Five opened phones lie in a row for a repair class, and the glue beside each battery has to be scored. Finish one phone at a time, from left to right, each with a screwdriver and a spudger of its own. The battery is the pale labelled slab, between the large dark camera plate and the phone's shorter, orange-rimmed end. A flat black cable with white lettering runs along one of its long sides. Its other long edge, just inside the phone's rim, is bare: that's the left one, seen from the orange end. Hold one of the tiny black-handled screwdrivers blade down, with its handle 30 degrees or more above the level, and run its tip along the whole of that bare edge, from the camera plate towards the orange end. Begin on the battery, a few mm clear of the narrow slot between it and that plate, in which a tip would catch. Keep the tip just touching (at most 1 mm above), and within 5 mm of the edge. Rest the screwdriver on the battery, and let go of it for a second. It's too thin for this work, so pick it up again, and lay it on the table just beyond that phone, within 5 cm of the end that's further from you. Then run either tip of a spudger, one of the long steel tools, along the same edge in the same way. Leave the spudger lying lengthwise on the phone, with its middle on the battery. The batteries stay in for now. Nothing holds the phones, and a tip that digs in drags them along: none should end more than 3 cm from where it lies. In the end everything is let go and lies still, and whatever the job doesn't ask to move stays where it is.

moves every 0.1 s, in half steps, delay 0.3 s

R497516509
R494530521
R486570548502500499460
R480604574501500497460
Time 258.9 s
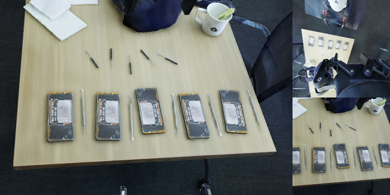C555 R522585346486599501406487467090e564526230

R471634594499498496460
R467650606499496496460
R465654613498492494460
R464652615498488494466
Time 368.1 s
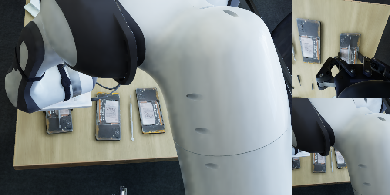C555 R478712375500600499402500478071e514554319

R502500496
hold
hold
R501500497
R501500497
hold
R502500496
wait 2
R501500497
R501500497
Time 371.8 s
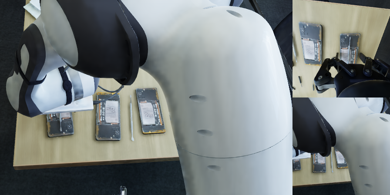C555 R479712373500600499402499478083e515553318

R544442545492502496460
R568448580484506494460
R587460615477510494462
R593470640474512493473
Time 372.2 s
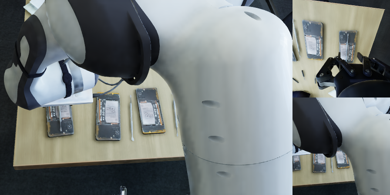C555 R478705376498600501402499478064e517549317

R591486651471512493483
R583502654469512494494
R576522654469512494500
R573534656469512497500
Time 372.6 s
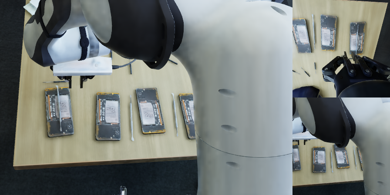C555 R491697391501600492401499483023e524549321

R572548654473510496500
R570556655478508496500
R553562626486504497500
R530556610
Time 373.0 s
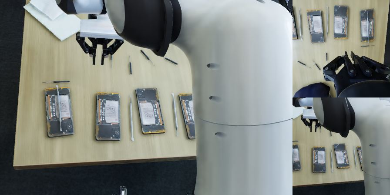C555 R504696411501598478401499490020e530562332

R509530583
R499516546
R498510523
R503506512
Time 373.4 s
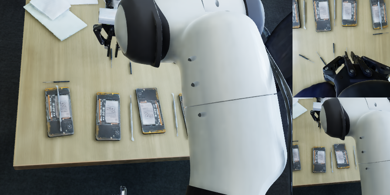C555 R513704426500596471400498493020e535582342

R506504506
R507504503
R508504502
R508504502
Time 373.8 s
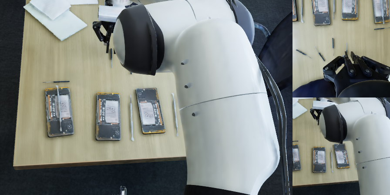C555 R512706430500596472400498492020e535590343

R510506501
R508506502
R509506503
R509504503
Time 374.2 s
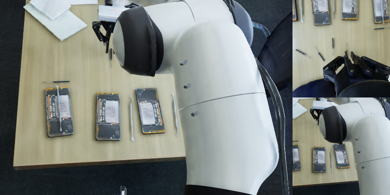C555 R512706430500596471400498492020e535591343

R509502503
R508500502
R508498502
R508500502
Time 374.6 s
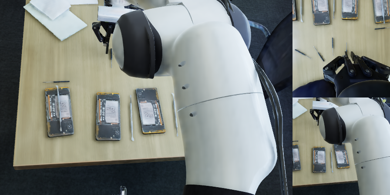C555 R512707430500596470400498492020e535592343

R506500501
hold
hold
hold
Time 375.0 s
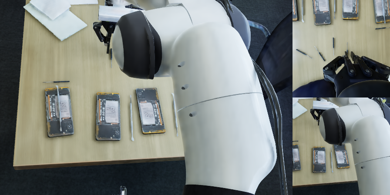C555 R513706431501595470400499492020e535593343

hold
hold
R500504500
R501510502
